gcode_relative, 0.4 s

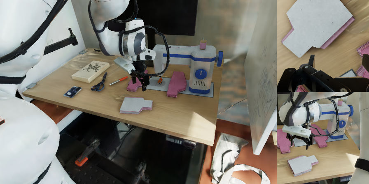R 595 148 71, -6 2 -100, 39 92 0, 88. Camera -14 -303 610, 64 48 -60, 53 -84 -11

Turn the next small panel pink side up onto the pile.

G91 G1 X-12.8 Y-28.2 Z1.1 A5.3 B9.9 C-11.3 S88.0
